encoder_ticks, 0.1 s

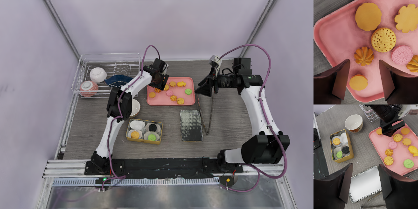R joints -2 79 78 -50 -62 -33, 306 -176 283, 33 88 -36, 88 -42 -22, 50. L joints -31 141 125 -44 -3 -5, 490 20 40, 45 -20 -87, -43 -90 -1, 58. Camera -169 15 944, 50 1 -86, -1 -100 -2
2025,2944,2941,1483,1343,1674,50,1691,3654,3470,1544,2013,1993,58

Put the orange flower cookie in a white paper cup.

2025,2944,2941,1483,1343,1674,49,1691,3663,3444,1586,2011,1994,59
